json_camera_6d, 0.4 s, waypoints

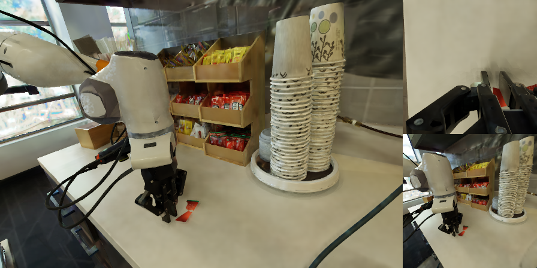R -74 184 454, 10 93 36, 57 -35 74, 19. Camera 338, -12 -92 -38
{"arm": {"position": [-0.074, 0.184, 0.454], "rotation": [-0.818, -0.131, 0.560, 0.567, -0.352, 0.745], "gripper": 0.019}}

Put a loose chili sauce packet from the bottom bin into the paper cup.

{"arm": {"position": [-0.090, 0.198, 0.431], "rotation": [-0.773, -0.154, 0.615, 0.623, -0.363, 0.693], "gripper": 0.019}}
